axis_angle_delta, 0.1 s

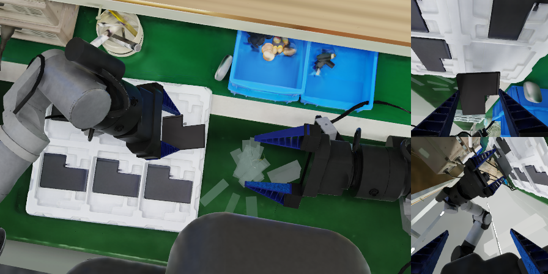R 254 -37 184, 0 100 0, -62 0 -79, 103. L 301 109 72, -1 -46 -89, 99 14 -8, 66. Camera 137 26 1137, 15 2 -99, 16 -99 0

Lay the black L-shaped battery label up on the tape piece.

right position: 0.1 0.9 0.0; rotation: -0.66 -0.75 0.04 0.3
left position: -0.9 -0.4 1.1; rotation: -0.95 0.20 0.24 8.4; gripper: 5.4
